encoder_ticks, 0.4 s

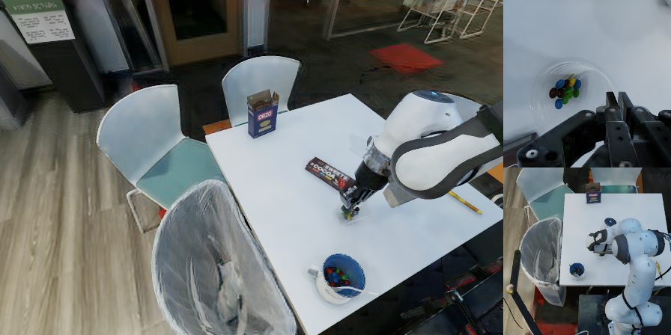R joints -7 27 21 -135 7 162 3, 491 158 89, -2 20 -98, -1 98 20, 8. Camera 286 562 672, 59 -29 -76, -43 -90 2
1966,2359,2283,515,2124,3886,2085,8

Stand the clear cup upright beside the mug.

2153,2342,2140,531,1995,3861,2266,7
